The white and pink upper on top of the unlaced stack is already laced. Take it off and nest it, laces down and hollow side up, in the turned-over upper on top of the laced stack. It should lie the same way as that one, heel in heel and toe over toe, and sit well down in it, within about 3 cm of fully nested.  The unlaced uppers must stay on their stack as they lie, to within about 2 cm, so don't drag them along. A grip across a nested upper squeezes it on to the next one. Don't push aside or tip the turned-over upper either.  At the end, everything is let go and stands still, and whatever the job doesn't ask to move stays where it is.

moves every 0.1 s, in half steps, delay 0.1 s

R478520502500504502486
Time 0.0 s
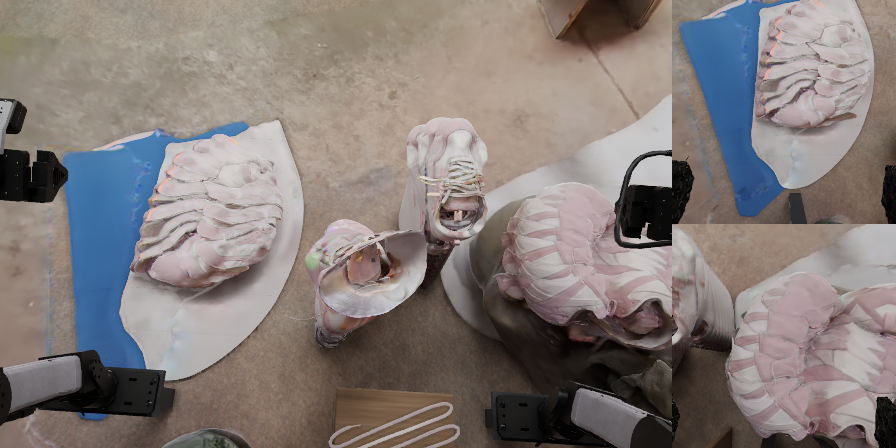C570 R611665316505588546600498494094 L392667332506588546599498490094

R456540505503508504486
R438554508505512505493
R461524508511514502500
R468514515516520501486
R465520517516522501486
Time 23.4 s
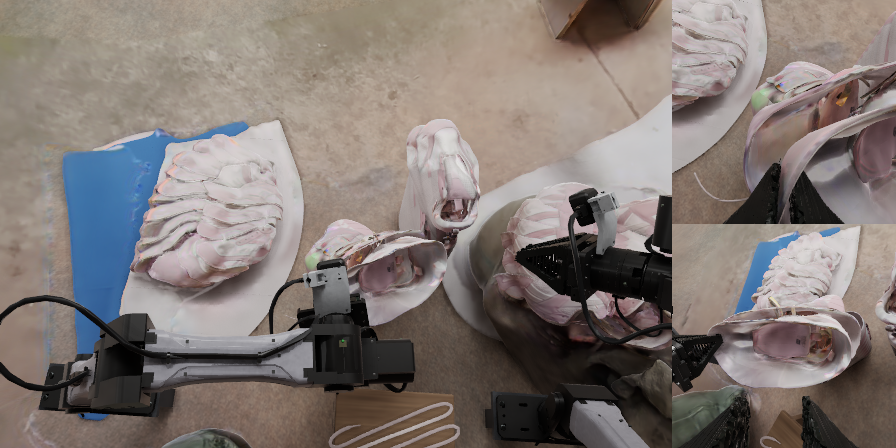C570 R566670302429560537571554545028 L500707298496570571599491514007

L495528507497498507494
L495528507497498507494
L494528509497498507494
L494530509497496507494
L493528506497498507494
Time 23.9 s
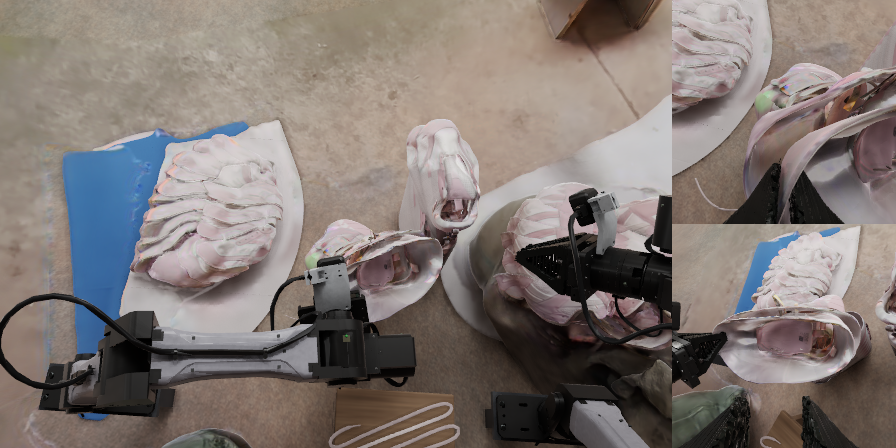C570 R566670302429560537571554545028 L500709299493570571599493516007

L495526503497498507494
L495522503497498505494
L495520503
L495520503
L495520503
L495520503
L496516501
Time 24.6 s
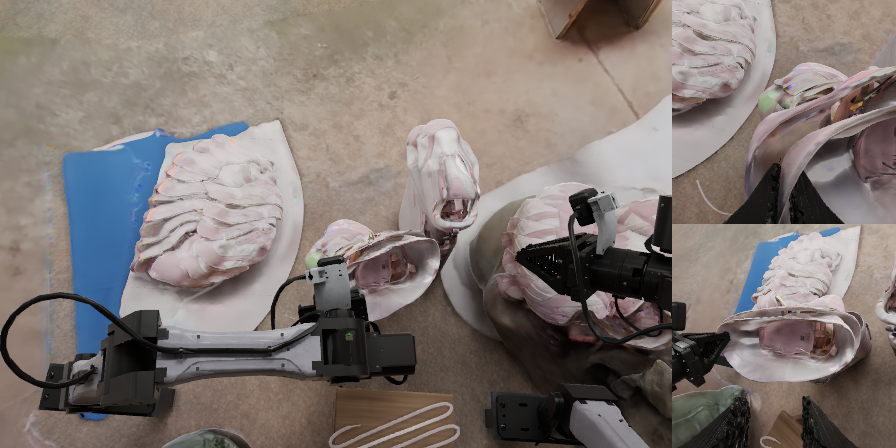C570 R566670302429560537571554545028 L499711300491570571599496516007

L502506498
L501504496
L501504496
L501504496
L501504496
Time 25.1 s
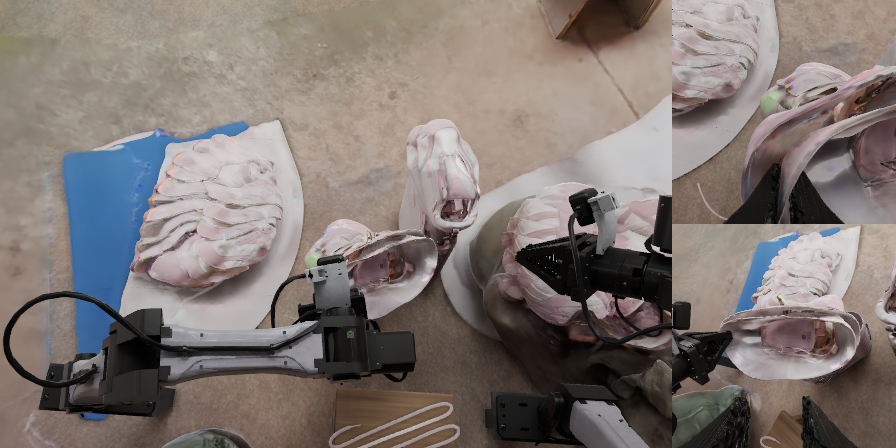C570 R566670302429560537571554545028 L499712300491570570598496517007

L499502496
L499502496
L499502496
L499502496
hold
L499502496
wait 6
L500502498498500500514
L500502498498500502507
L500502498498500502505
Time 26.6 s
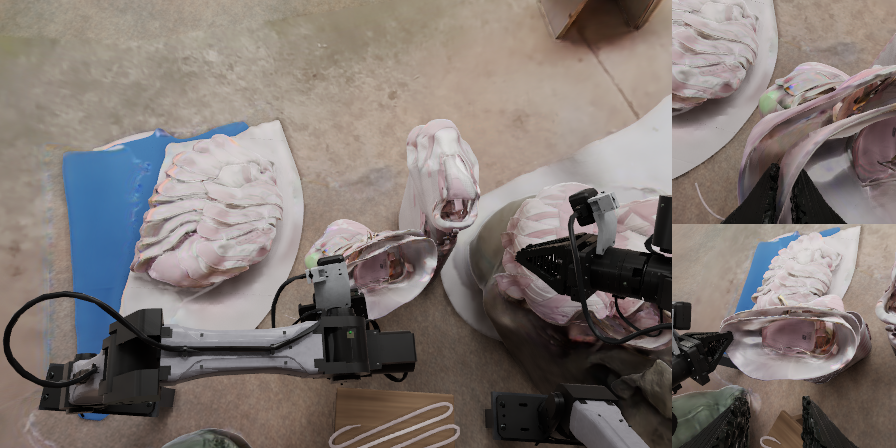C570 R566670302429560537571554545028 L499712300491570571598495517012

L497502496
L498502498
L496502499
L496500499
L500500498498500502506
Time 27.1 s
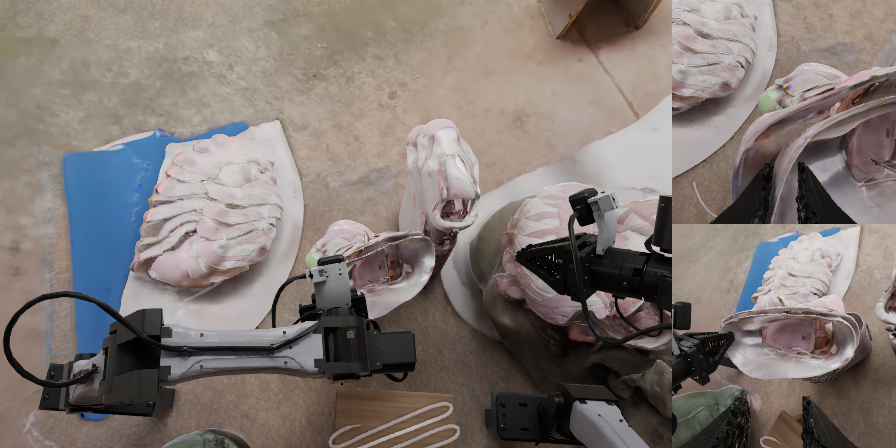C570 R566670302429560537571554545028 L499712300491570570598495517014

L502500498498500502506
L503492493501500504509
L502486487501500504506
L498476482501502504500
L497468474502504502500
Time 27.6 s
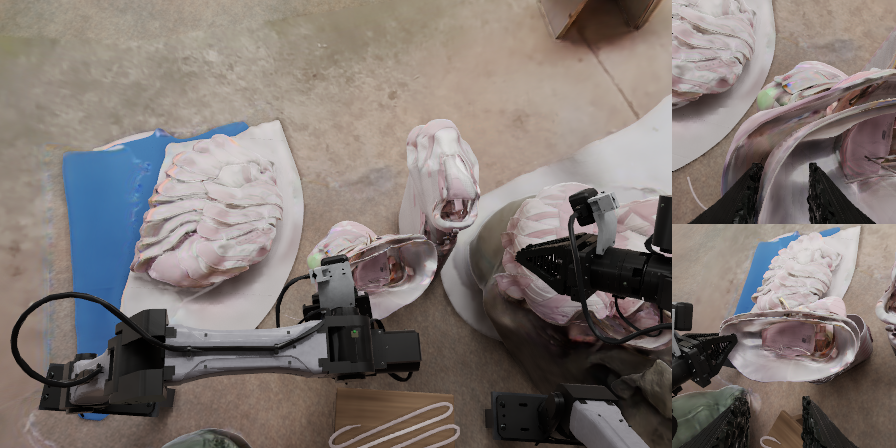C570 R566670302429560537571554545028 L501712300491572569598495518024

L497458466504508499500
L499450464505508497500
L489438455507510494500
L479424447508510488500
L477420458511508484500
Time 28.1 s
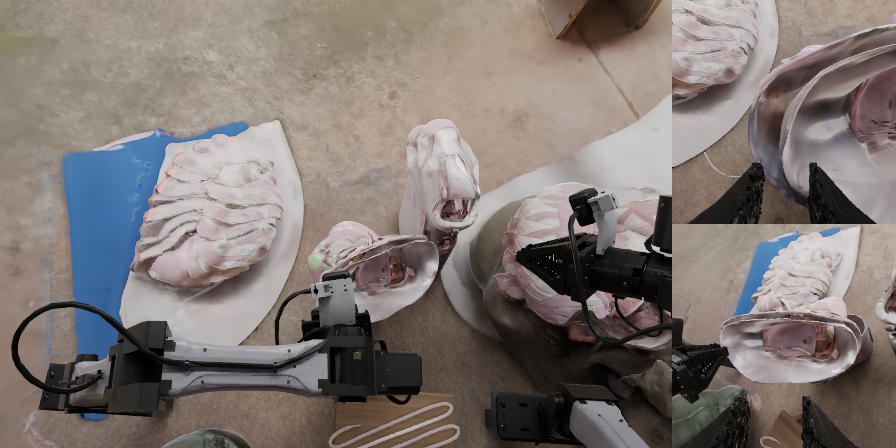C570 R566670302429560537571554545028 L500711292492573568599498514024

L474420475511504482500
L478428490511502484500
L481442498511502485500
L484448499512502487500
L485448495511504485500
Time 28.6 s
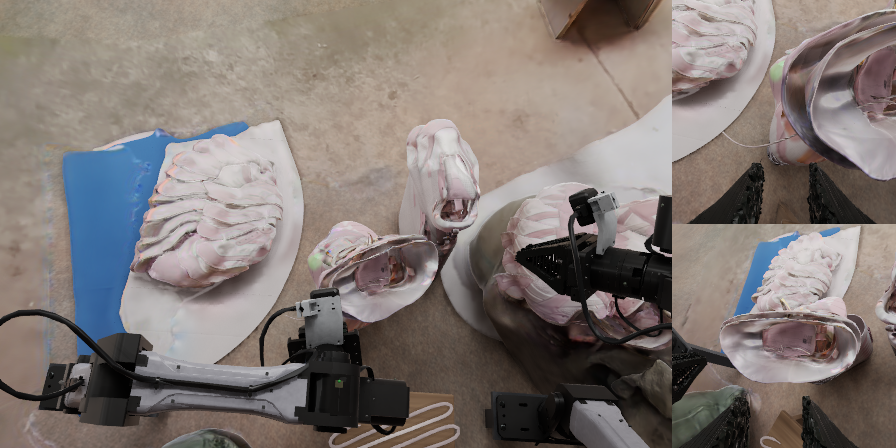C570 R566670302429560537571554545028 L497706285496573568599495511024

L487444496511504485500
L487444498511504484500
L492444502511502484500
L495450505511502485500
L498452509511502485500
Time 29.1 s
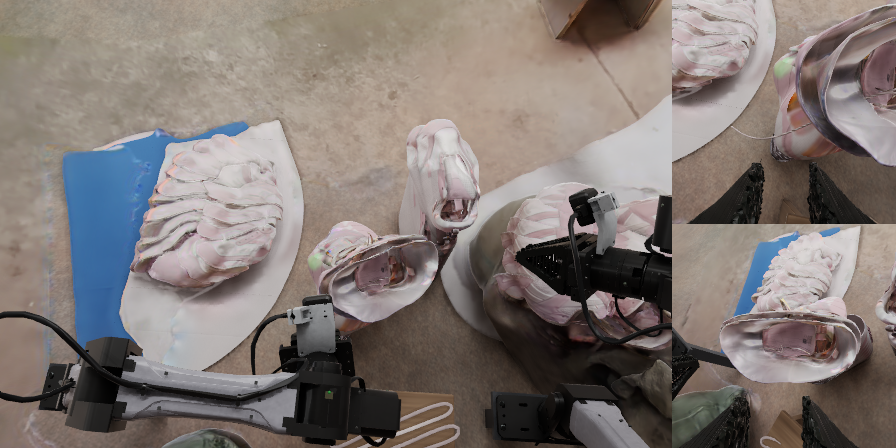C570 R566670302429560537571554545028 L495704282497573568599494510024

L498454511512502487500
L498454511512502487500
L498454511512502487500
L498456511512502487500
L500468510511502492500
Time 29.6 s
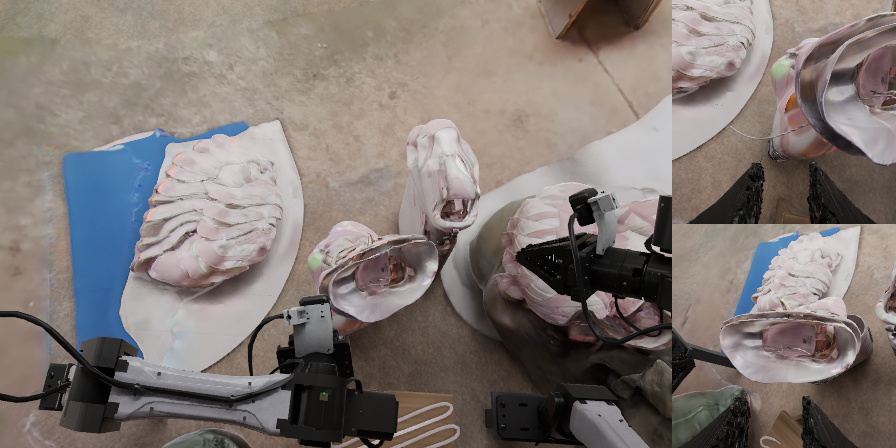C570 R566670302429560537571554545028 L494701282499572569599491510024

L502484508507500496500
L503498505
L502504502
L502506500
L502506500
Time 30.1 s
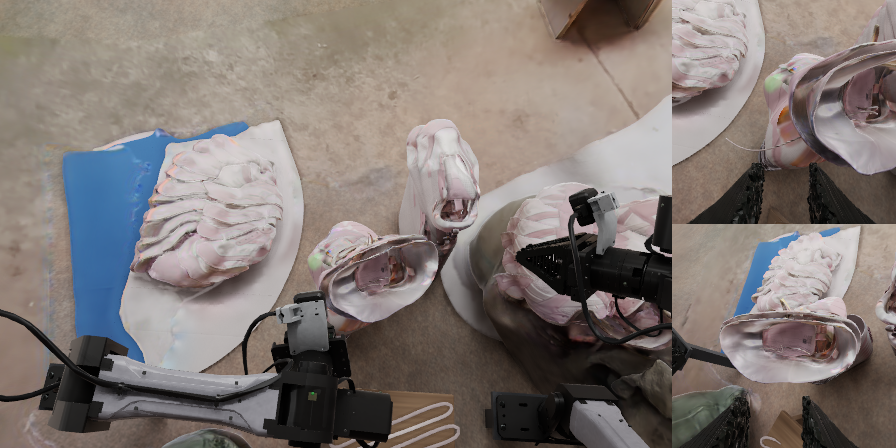C570 R566670302429560537571554545028 L494697283502570572599488509024

L502506500
L502506500
L502506500
L502506500
L502506500
L502506500
L502506500
L502504500
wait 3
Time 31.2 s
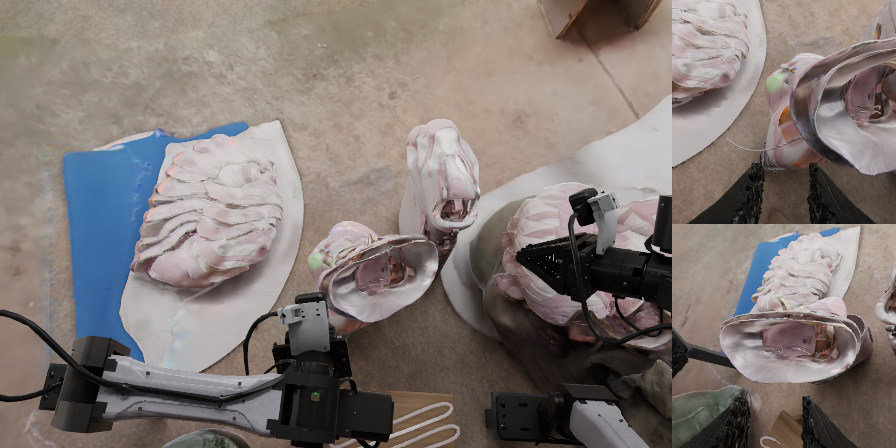C570 R566670302429560537571554545028 L494698283502569572599488509024

hold
hold
hold
hold
hold
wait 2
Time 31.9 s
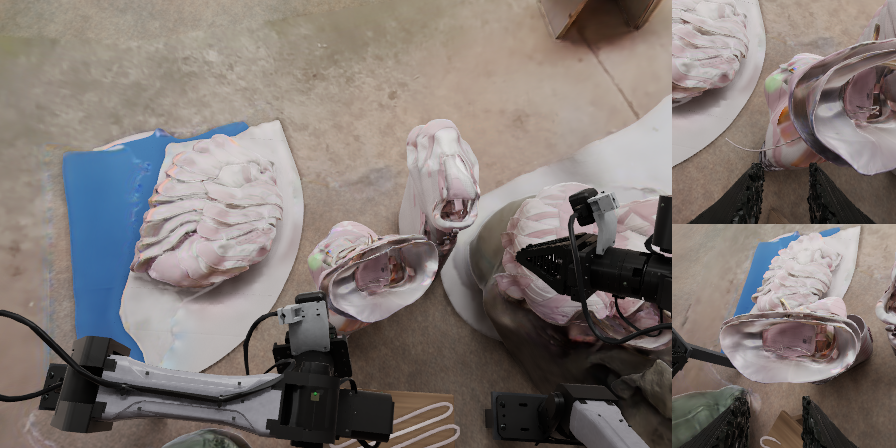C570 R566670302429560537571554545028 L494698283502569572599488509024

hold
hold
hold
hold
hold
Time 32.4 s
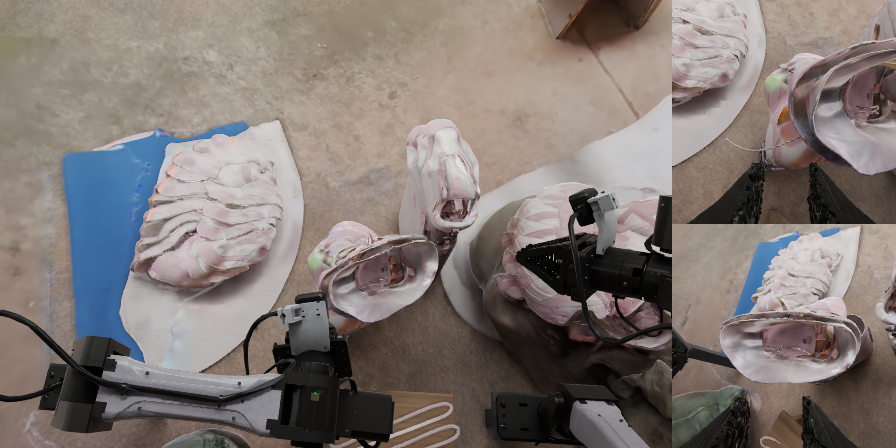C570 R566670302429560537571554545028 L494698283502569572599488509024

done
